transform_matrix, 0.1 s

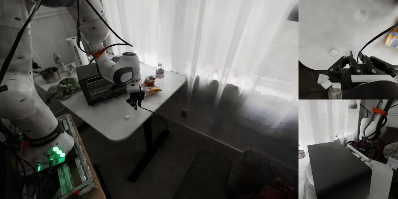R 453 45 26, 0 1 -100, 98 22 0, 31. Camera 145 -581 632, 42 66 -63, 81 -58 -6
matrix: -0.216 0.976 -0.005 0.453 0.976 0.216 0.006 0.045 0.007 -0.003 -1.000 0.026; gripper: 0.031

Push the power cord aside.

matrix: -0.214 0.977 -0.002 0.436 0.977 0.214 0.005 0.015 0.005 -0.001 -1.000 0.025; gripper: 0.030
